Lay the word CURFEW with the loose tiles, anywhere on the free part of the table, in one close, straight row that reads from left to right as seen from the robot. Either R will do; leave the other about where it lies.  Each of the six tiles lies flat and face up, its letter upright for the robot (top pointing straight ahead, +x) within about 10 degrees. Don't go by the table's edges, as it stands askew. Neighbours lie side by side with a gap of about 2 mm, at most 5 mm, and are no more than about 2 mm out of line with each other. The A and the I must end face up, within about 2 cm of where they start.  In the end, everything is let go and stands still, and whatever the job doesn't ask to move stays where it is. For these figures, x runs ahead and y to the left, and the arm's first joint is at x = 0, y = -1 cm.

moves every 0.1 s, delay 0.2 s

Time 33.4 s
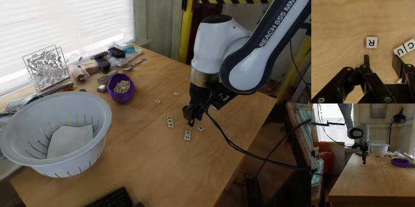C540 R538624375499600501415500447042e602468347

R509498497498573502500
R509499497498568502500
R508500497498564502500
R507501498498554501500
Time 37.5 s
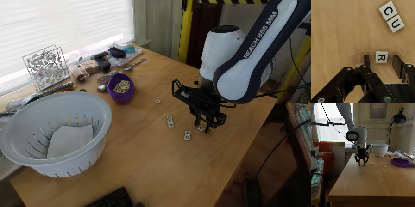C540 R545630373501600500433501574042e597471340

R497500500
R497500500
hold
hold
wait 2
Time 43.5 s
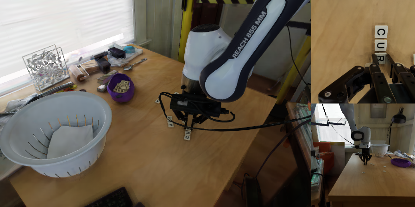C540 R532630373500600500403501525017e594474342

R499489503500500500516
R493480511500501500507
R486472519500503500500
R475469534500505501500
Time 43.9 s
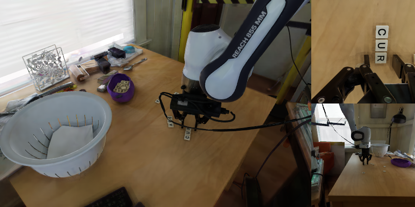C540 R532629373501600499403501525042e595473342

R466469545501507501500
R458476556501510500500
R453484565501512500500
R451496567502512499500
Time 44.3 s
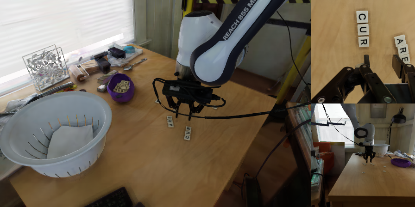C540 R526622381499600498405500530042e595473344

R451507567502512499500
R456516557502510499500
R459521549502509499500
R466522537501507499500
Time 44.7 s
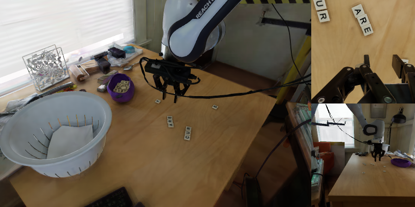C540 R514618401498600499409499542042e590479350

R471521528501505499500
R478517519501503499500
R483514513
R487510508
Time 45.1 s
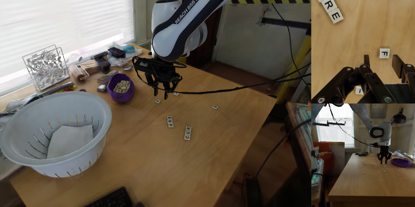C540 R507624410499600500412499547042e584487353

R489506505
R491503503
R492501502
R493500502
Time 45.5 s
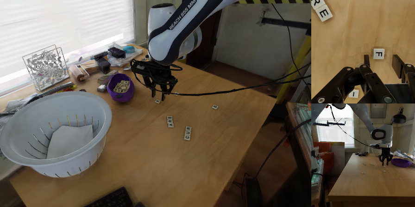C540 R506627412499600500412499547042e581490354

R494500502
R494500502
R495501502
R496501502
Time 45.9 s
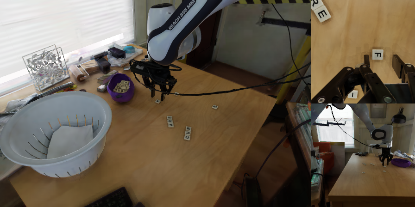C540 R505626412499600500412499548042e581490354

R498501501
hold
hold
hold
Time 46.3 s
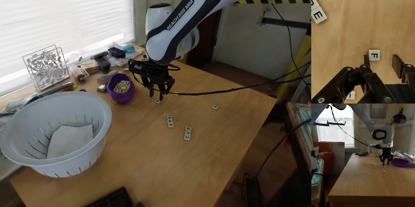C540 R504627412499600500412499548042e581491355

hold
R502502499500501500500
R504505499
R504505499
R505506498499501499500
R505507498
